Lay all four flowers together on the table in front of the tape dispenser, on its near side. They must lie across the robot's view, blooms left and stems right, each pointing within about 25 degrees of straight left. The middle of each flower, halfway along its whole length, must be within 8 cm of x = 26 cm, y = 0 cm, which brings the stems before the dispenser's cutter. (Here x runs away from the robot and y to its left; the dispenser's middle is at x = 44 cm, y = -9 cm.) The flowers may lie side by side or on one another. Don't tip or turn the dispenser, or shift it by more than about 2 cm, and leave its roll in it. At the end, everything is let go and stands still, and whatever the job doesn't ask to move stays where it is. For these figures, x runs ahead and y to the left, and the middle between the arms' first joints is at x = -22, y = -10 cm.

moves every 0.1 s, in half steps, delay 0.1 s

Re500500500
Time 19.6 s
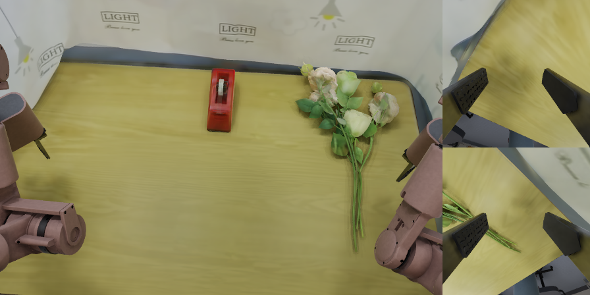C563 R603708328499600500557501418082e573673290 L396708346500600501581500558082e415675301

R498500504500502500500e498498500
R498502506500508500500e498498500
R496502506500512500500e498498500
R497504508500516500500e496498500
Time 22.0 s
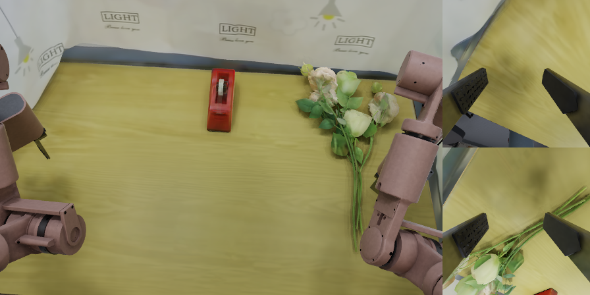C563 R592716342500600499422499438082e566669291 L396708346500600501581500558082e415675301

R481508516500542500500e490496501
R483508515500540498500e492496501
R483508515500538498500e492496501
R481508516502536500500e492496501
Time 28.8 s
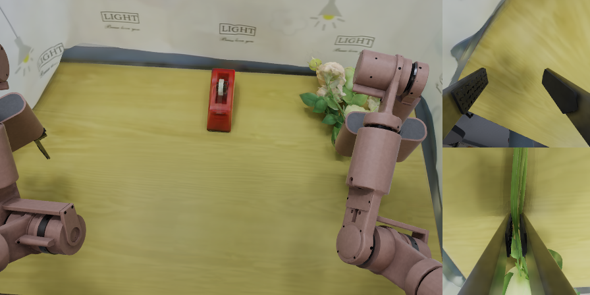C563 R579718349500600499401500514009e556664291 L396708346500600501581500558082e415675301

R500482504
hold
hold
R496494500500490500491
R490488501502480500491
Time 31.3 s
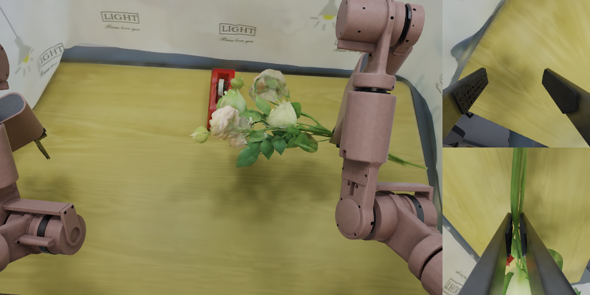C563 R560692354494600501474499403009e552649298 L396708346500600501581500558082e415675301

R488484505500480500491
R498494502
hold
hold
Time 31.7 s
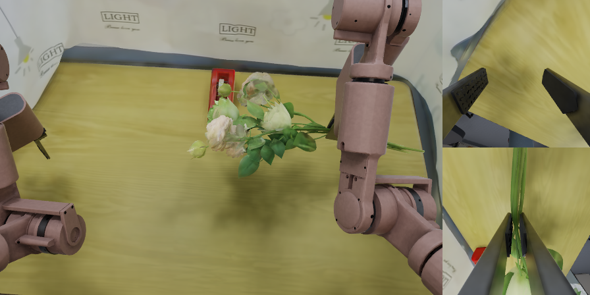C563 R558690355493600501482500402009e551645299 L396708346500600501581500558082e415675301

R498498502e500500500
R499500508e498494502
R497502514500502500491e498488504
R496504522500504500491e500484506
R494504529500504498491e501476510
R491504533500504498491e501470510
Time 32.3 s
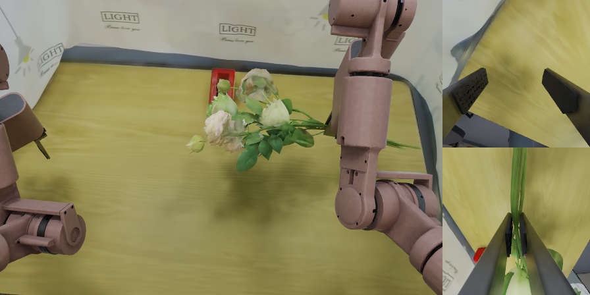C563 R557691359494600500480499402009e551642300 L396708346500600501581500558082e415675301

R487506537500504498491e501464512
R483506538500504498491e501460512
R479508538e501454512
R473508538500504500491e501450512
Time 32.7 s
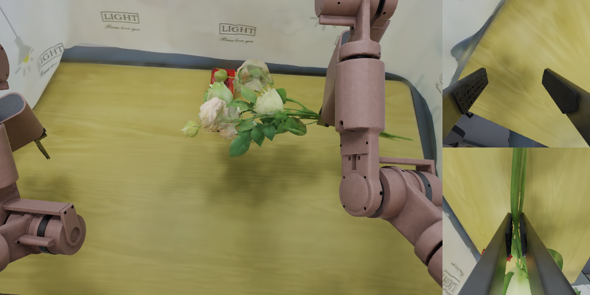C563 R554694366495600500477499403009e552634302 L396708346500600501581500558082e415675301

R467508535e501446512
R462508531e501446510
R454510526e501444508
R447508520502500502491e498444504
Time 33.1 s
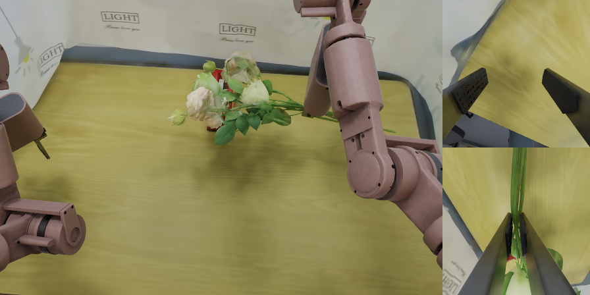C563 R545696373496600500476499403009e552623304 L396708346500600501581500558082e415675301

R443506513504498504491e496446502
R436506505502496504491e496444500
R423508494500496506491e504436502
R425500488502494506491e504440498
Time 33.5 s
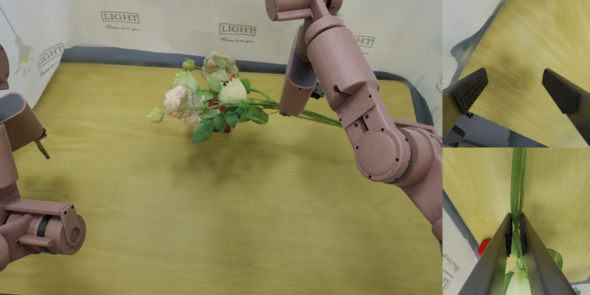C563 R531699373492600501478499403009e552612305 L396708346500600501581500558082e415675301

R430500484502494506491e500442496
R421498472503494508491e502442494
R421496462503494508491e497446488
R431494461502492506491e497448488
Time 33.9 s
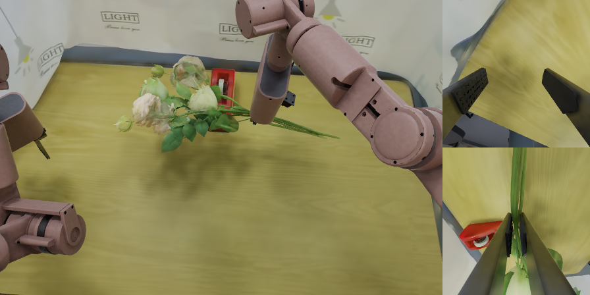C563 R517699368487599503480500402009e552601304 L396708346500600501581500558082e415675301

R432492457503492508491e501454490
R434492453501492508491e501456490
R444492452500494506491e499462490
R450494454500494506491e499466490
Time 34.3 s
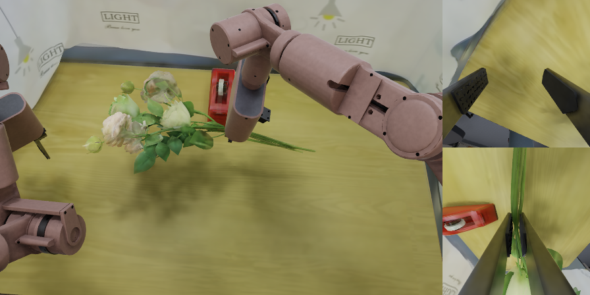C563 R504698359482598503485500401009e552592301 L396708346500600501581500558082e415675301

R459492459500494506491e499470490
R467492467500496504491e499476492
R476494476e500484494
R485498485500498502491e500490496
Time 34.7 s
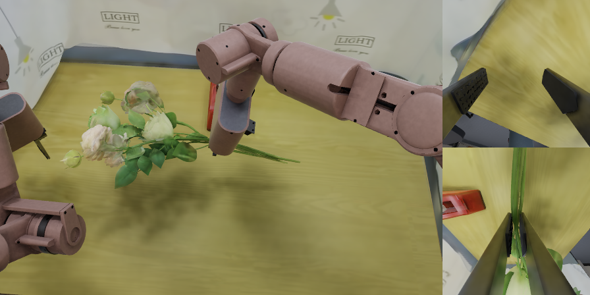C563 R497697352479598502488499401009e552587300 L396708346500600501581500558082e415675301

R494498495e502494498
hold
hold
hold
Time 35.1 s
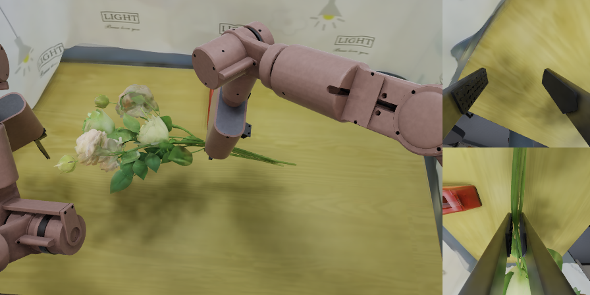C563 R495697351479598502489500401009e552587300 L396708346500600501581500558082e415675301

hold
R496512502
R494522504
R492528503
R490530505e505532516
R490530503e507534515
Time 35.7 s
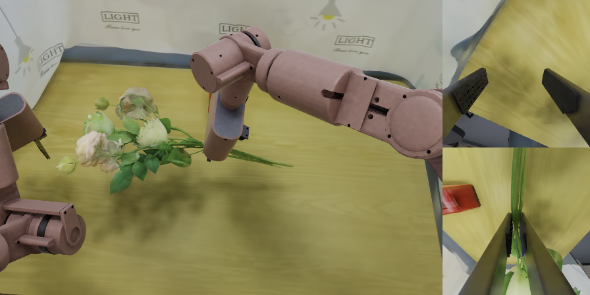C563 R494702352479598502489500401009e551591301 L396708346500600501581500558082e415675301

R492518501
R496518500
R494526502
R494530502
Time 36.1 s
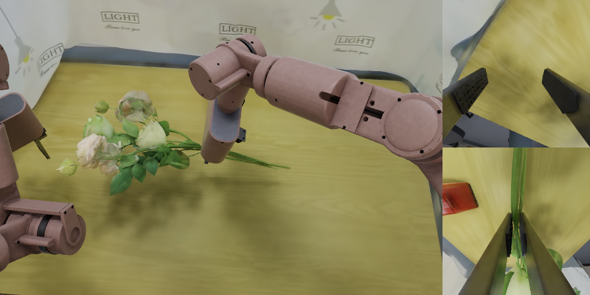C563 R493706353479598502489500401009e552596303 L396708346500600501581500558082e415675301

R492530501
R492530501
R492532501
R494530500
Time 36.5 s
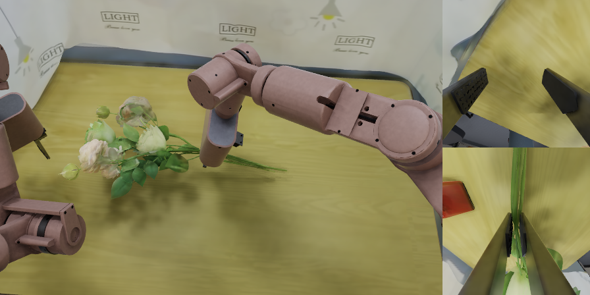C563 R492712354479598503489500401009e552603304 L396708346500600501581500558082e415675301

R496522498
R496522498
R496526500
R496530498
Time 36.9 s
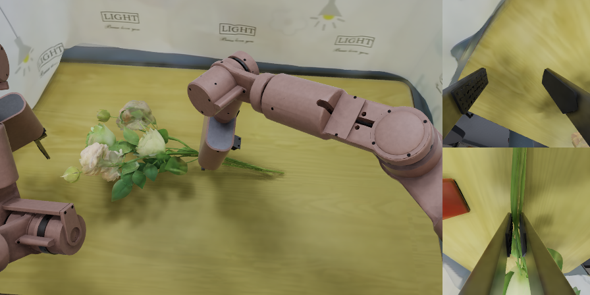C563 R491717354479598503489500401009e553609306 L396708346500600501581500558082e415675301

R496530498
R496532498
R498532498
R498522496
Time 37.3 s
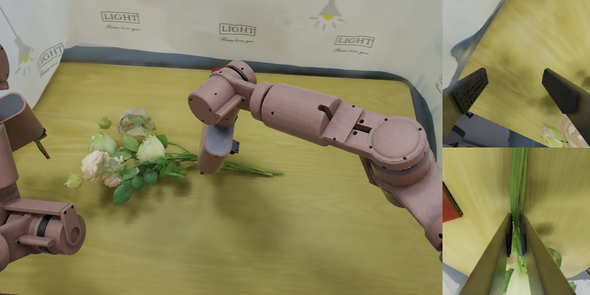C563 R491723355479598503489500401009e554615307 L396708346500600501581500558082e415675301

R498516496
R500516498500498498492
R500512498500498498528
R498506498500500500528
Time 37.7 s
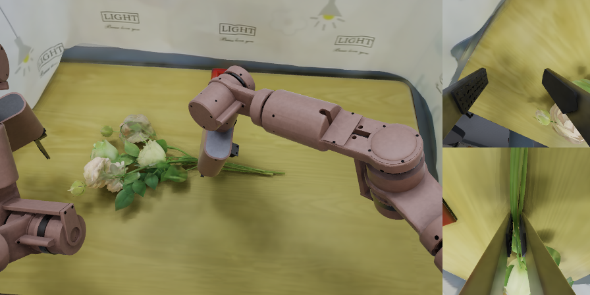C563 R491725355480598503489501401022e555620307 L396708346500600501581500558082e415675301

R500502498498500500513
hold
hold
hold
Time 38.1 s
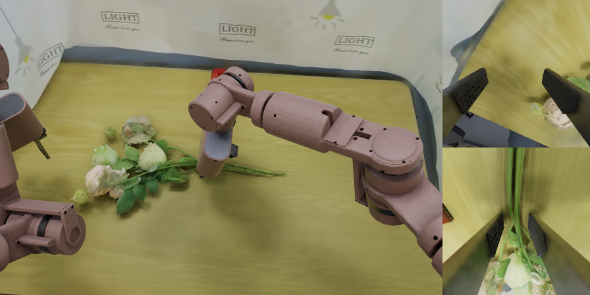C563 R490726354479598502490500401035e555620307 L396708346500600501581500558082e415675301

R500476500e500470502
R502450500e502446502
R512418503
R516400497
